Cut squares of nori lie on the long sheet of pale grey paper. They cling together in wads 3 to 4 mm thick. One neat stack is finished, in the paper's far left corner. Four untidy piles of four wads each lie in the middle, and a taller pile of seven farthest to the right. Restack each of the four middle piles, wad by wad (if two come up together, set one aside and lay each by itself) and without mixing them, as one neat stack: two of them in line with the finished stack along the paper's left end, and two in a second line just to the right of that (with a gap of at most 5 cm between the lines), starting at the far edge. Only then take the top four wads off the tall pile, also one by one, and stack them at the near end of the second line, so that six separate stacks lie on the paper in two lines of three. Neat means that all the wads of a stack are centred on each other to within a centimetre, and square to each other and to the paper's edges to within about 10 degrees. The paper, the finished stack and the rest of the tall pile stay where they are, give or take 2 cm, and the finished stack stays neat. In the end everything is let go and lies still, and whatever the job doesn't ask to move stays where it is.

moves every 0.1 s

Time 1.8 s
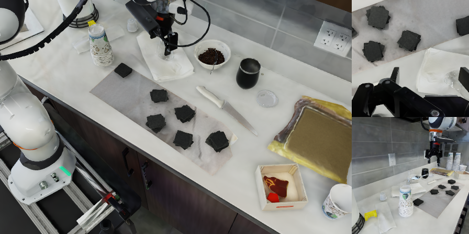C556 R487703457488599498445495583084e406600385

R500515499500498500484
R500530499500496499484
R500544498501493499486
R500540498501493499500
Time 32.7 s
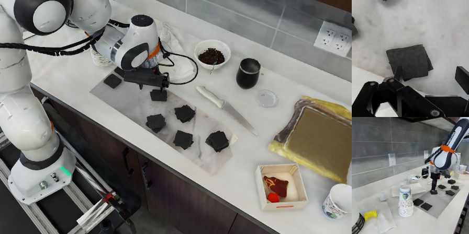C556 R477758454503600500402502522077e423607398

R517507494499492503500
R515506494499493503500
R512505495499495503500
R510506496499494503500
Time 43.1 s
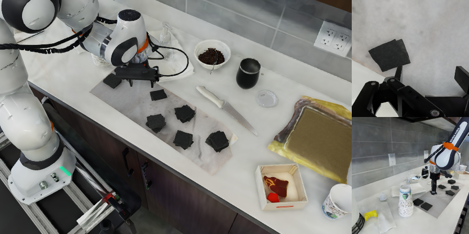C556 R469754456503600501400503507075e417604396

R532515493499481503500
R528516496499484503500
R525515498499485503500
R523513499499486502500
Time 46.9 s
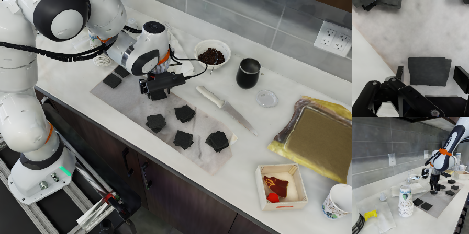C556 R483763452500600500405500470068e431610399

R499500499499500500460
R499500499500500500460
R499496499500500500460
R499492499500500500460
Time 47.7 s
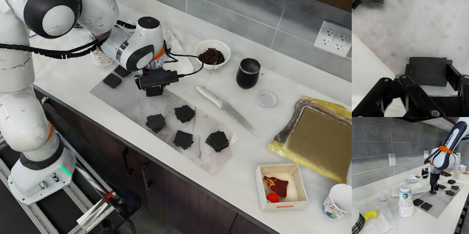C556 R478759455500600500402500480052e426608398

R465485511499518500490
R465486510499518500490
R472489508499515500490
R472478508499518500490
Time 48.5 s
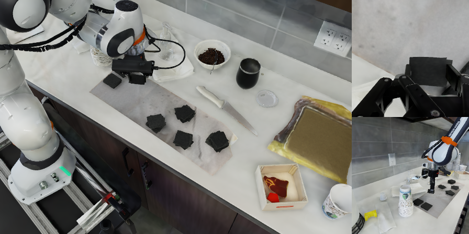C556 R463748460500600500400500509052e412602394

R496497499499505501490
R498500500499504501490
R499501501499503501490
R499500502
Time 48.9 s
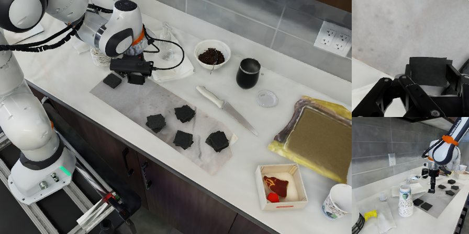C556 R463748459500600500401500512052e411602393

R500500502
R500500503
R500500503
R501500503
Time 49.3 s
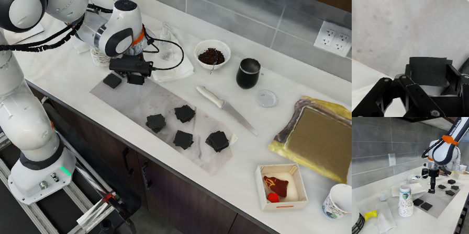C556 R462748459500600500401500513052e411602393

R501500503
R502500502
hold
hold
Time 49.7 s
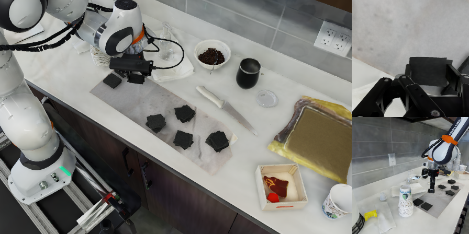C556 R462748460500600500401500513052e411602393

hold
hold
hold
hold
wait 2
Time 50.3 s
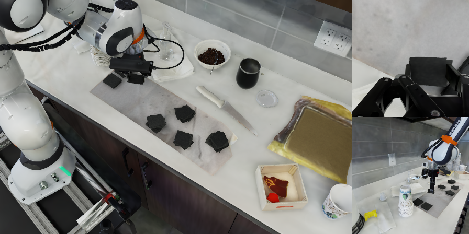C556 R462748460499600499401499513052e411602394

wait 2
R487503504500506499490
R474506509500513499490
R461510513500517499490
R453512515500518499490
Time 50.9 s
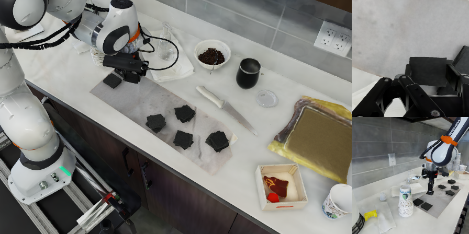C556 R456749463498600499403499525052e411602395

R462510511501514498490
R463511510501515498490
R463512510501516498490
R469510508501513498490
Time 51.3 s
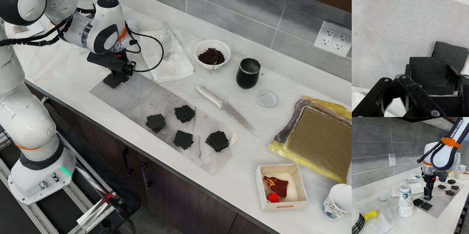C556 R445752467498600499408499540052e409603397

R470513508501515498490
R473515507501517498490
R479518504501513498490
R484520502501507498490
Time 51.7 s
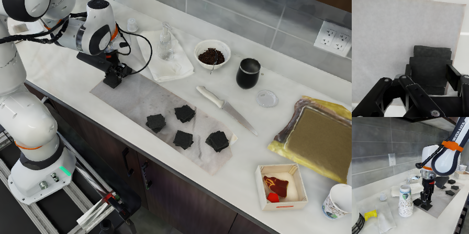C556 R437756470499600498415500553052e410604400

R490516500501503498490
R495510499
R498505499
hold
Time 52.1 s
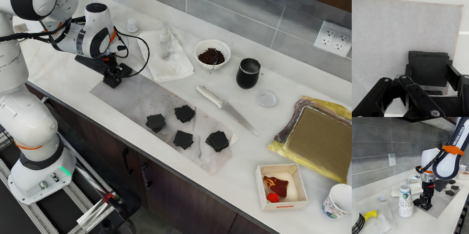C556 R435759470499600498416500555052e412605403

hold
hold
hold
R498501498
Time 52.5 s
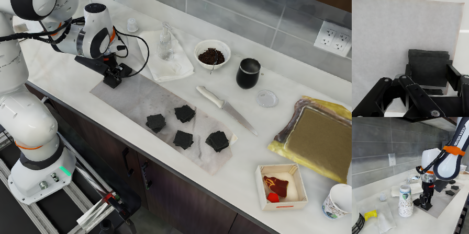C556 R436759470500600499416500555052e412605403

R499501498
R499500498
hold
hold
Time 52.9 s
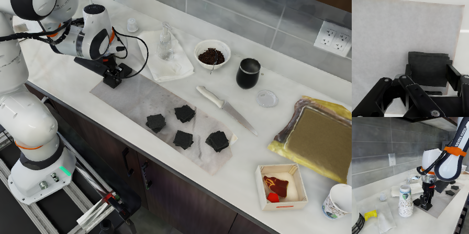C556 R435760470500600499416500555052e412605403

R501499500500500500514
R501500500500500500512
R501495499500500500525
R501491499500500500519
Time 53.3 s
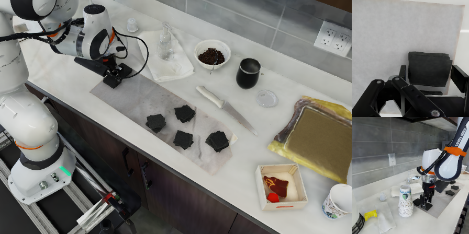C556 R435760470500600499416500555066e412605403

R510485489500494500510
R518480479500488500500
R527482467500484501500
R533486459499484501500
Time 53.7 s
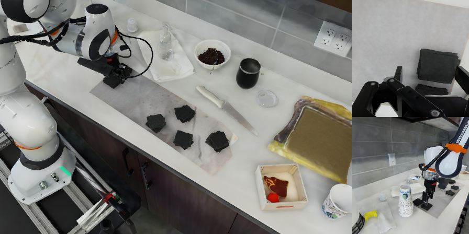C556 R440756466501600501411500546076e410603399

R533490458499485501500
R531494458498485501500
R530496458499484501500
R529496461499484501500
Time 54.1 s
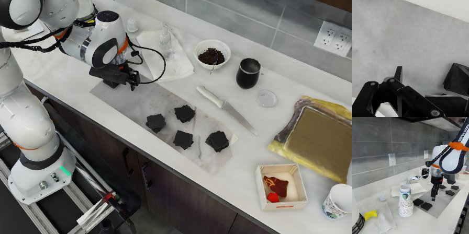C556 R450755455501600500406501533076e409602394

R530496461499484501500
R531496461500484501500
R530497462500485502500
R530497462500485502500
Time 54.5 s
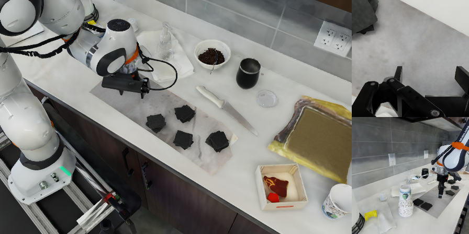C556 R460755444501600500402501519076e410601391

R531497462500485501500
R530497463500485501500
R530498463500485501500
R530500463500485501500
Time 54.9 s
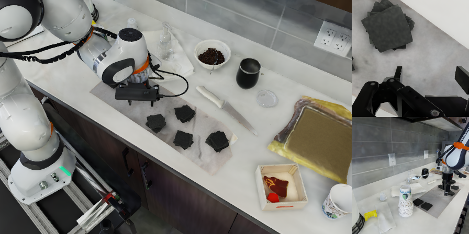C556 R469755433501600500400501506076e412601388

R528501466500485501500
R522501475500488501500
R520504480500489501500
R518506484500489501500
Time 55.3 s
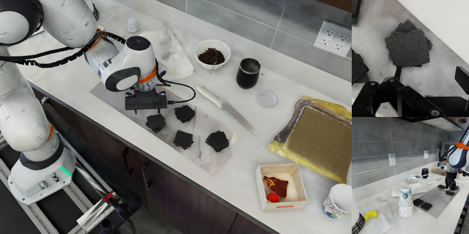C556 R474755425501600499400501495076e413601386

R518507486500489501500
R518508487500490501500
R517509489500491501500
R515508492501493501500
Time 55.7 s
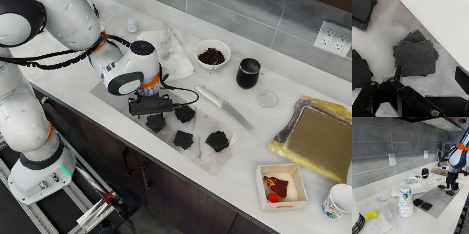C556 R477756421501600499401501487076e415602386

R514509494501492501500
R513510495501490501500
R512511496501489501500
R511512496501489501500
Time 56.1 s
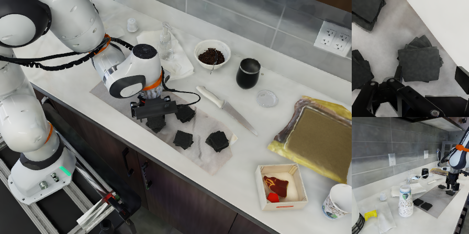C556 R479758420501600499402501478076e417602387

R510510497501492501500
R509507498501495501500
R508505500501497501500
R508503500
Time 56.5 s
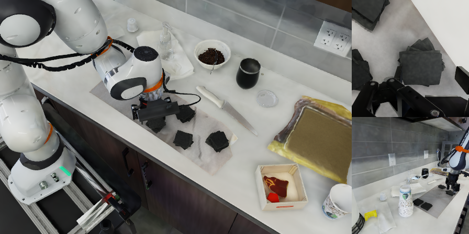C556 R479759419500600499403500474076e419603388

R508503500
R508503500
R506503500
R504503501
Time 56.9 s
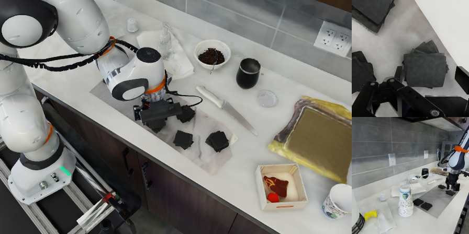C556 R481760419500600500404500473076e420603388

R501502502
R499500502
R499499502
hold
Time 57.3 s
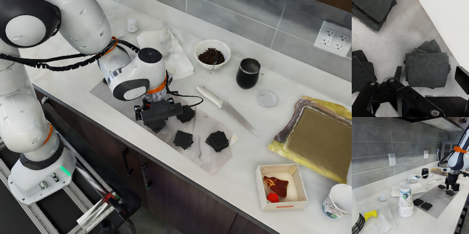C556 R481760420500600500404500473076e421604389

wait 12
R498500499
R498500499
R498500499
R498500499499500500460
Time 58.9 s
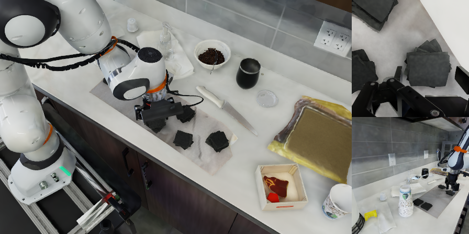C556 R482760420500600500404500473075e421604388

R498500499499501500460
R498500499499501500460
R498500499499500500460
R499496499499500500460
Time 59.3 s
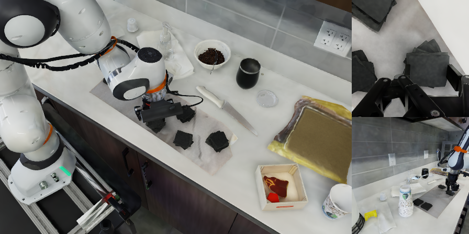C556 R481760420500600500404500473054e421604388

R499492499500500500460
R489486507500508500460
R478482515500516500460
R477485516500514499490
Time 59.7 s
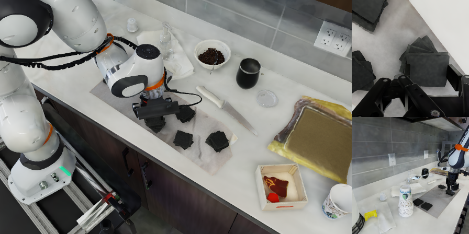C556 R479757421499600500402499482054e417602387

R471484521500515499490
R469485521500515499490
R469486521500515500490
R476489516500512499490
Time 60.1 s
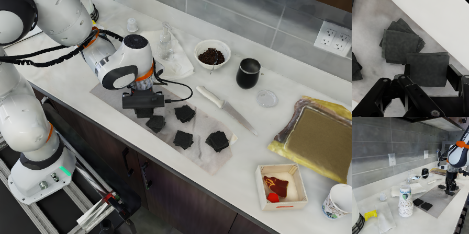C556 R470753427499600499400499496054e409600385

R476479517501516499490
R474469518501521500490
R480472515501517500490
R486479511501510499490
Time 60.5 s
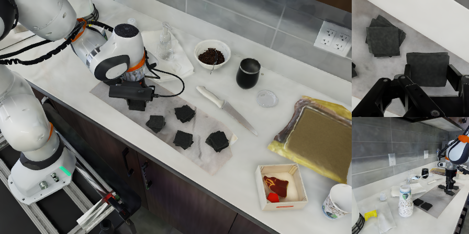C556 R464747431500600499401500513054e401599382

R492489506501505499490
R495497504
R496500504
R497501505
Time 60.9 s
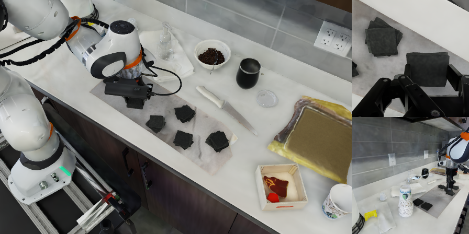C556 R463745430500600499401501516054e397599380

R498500506
R499500505
R500500504
R501500502
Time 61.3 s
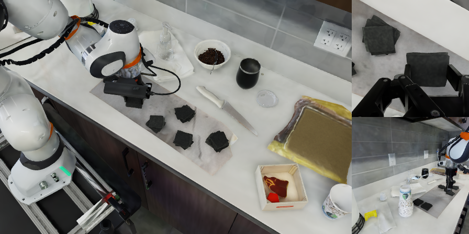C556 R462745431500600499401500516054e397599380

R501500501
R502500501
R502500501
R502500501
R502500501
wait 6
R489506508500504500490
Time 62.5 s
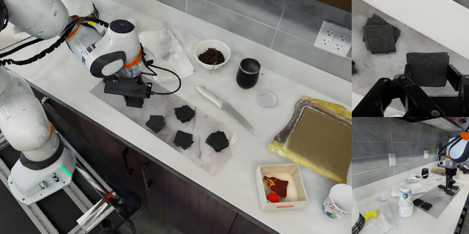C556 R463745432500600500401500517054e397599380

R477511516500509500490
R473512518500510500490
R467514521501511500490
R465515521501512499490
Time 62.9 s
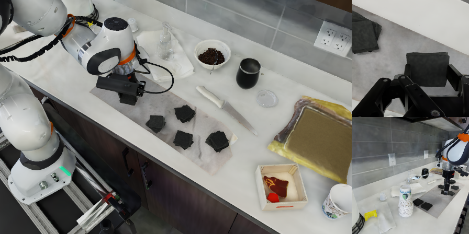C556 R455748438499600499403499526054e398599383

R464515520501513499490
R462516521501513498490
R462516522501514498490
R463516521501513499490
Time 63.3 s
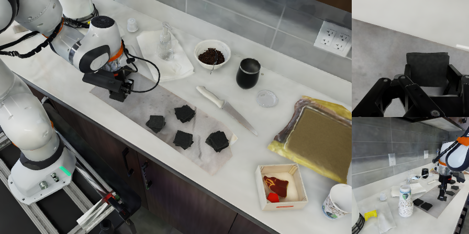C556 R444752445499600499408499538054e399599386

R462515521501514499490
R462514522501514499490
R463513521500513499490
R466514520500515499490
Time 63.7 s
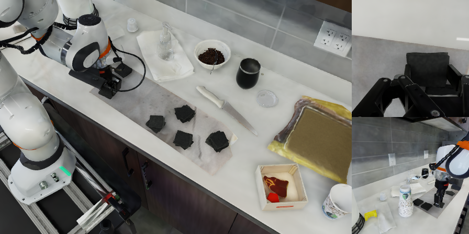C556 R433756452499600499414500551054e401600391

R469516520500516499490
R478518515501512499490
R485520511501507500490
R492516506501503500490
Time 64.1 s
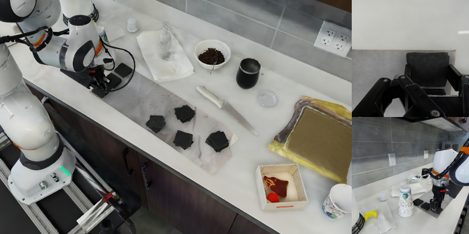C556 R426760456500600499420501560054e404601396

R497511504
R501505502
R503502501
R504500500
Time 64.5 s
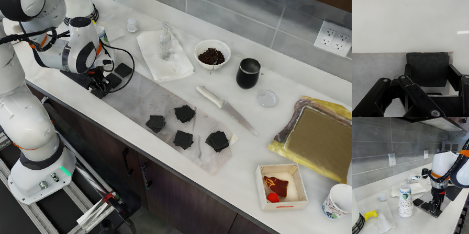C556 R425762457499600499421500561054e407603398

R504500499
R503500499
R501501498
R500501498
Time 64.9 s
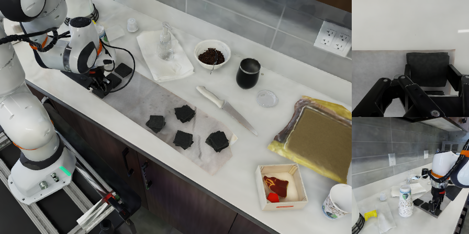C556 R426762458500600500421500561054e408603398

R500501498
R500500498
R500500498
R500501498500500500514
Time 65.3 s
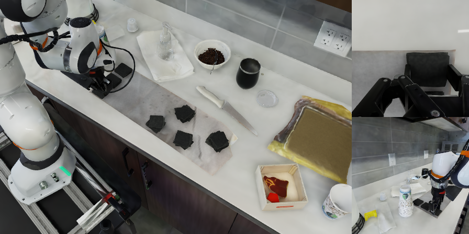C556 R425762457500600500421500561054e408603398

R500501498500500500512
R500496498500500500519
R501492499500500500513
R512485492500496500505
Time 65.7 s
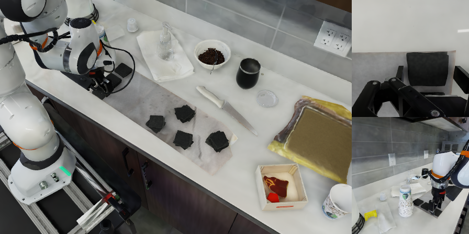C556 R425762457499600500421500562073e408603398

R523480485500491500500
R534478476499489499500
R539479470499488499500
R539482468499489499500
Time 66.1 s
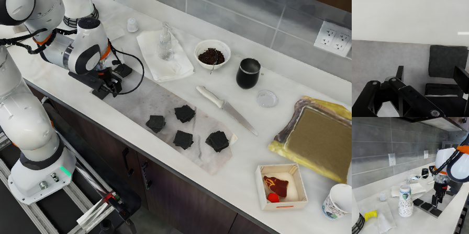C556 R435758452500600501416499555073e404601393

R538487467499489499500
R537490468499488500500
R535493470499489501500
R536494470498489501500
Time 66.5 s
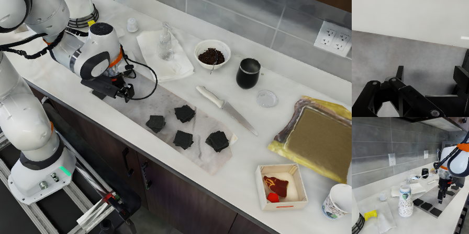C556 R447757443501600501412500547073e404600390

R537495471498488501500
R536495473499488501500
R538495474499488501500
R540495474499488501500
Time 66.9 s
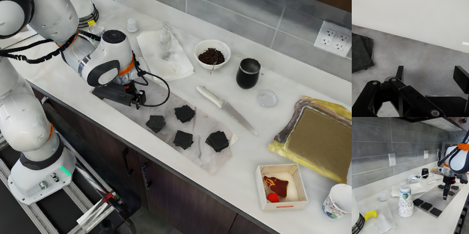C556 R458756435501600501408501539073e407600388

R539496476499488501500
R540498476499488502500
R540500477498488502500
R538501479498489503500
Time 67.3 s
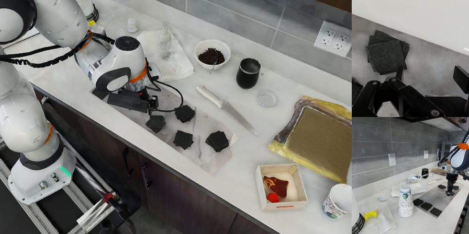C556 R469755427502600501405502530073e410601386

R529502485498491503500
R524504488499491503500
R520506491499491502500
R519506492499491502500
